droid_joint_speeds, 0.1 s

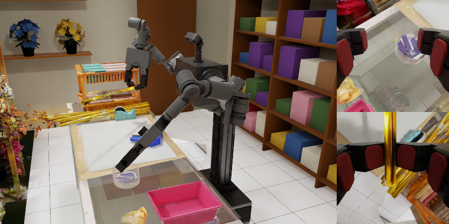R joints -128 -65 -10 80 -55 105 12, 427 -290 240, 18 -2 -98, 69 -71 14, 2. L joints -36 23 24 -63 -125 76 42, 675 556 167, 50 -41 -76, -64 -77 0, 106. Torso joints 572. Base. Head 0 50. Camera 910 1747 832, -32 -88 -34, -94 34 0

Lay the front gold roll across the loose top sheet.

[-0.04, -0.02, -0.12, -0.07, 0.07, -0.10, -0.23, 1.00, 0.00, 0.00, 0.00, 0.00, 0.00, 0.00, 0.00, 0.00, 0.000, 0.000, 0.000, 0.00, 0.00, 0.00]
